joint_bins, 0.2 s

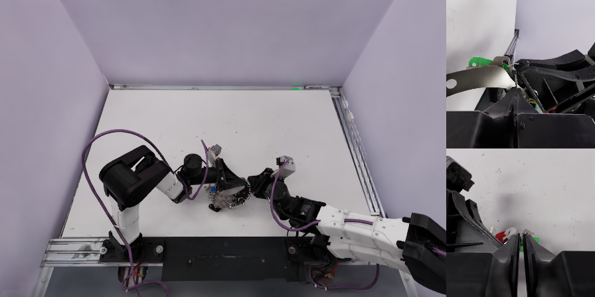R joints 57 58 15 15 33 53, 219 -95 108, 87 32 -38, 7 -84 -54, 3. L joints -42 112 31 69 38 -86, 211 -56 99, 17 -97 -18, 10 -17 98, 1. Camera -110 11 854, 52 0 -86, 0 -100 0

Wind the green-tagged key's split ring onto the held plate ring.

128 127 128 128 127 128 0 127 128 128 128 127 128 0
